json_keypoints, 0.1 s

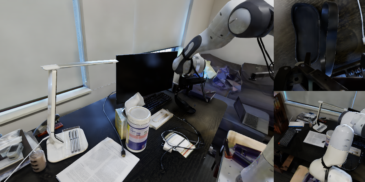R 473 -366 115, -3 -6 -100, 55 83 -7, 88. Camera 235 553 596, 50 -73 -47, -80 -60 8
{"arm": {"points": [476.5, -359.2, 234.9, 443.3, -411.5, 118.7, 502.9, -321.5, 111.6]}}

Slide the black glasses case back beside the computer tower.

{"arm": {"points": [445.6, -391.0, 260.4, 415.4, -436.2, 140.4, 475.6, -346.0, 140.3]}}
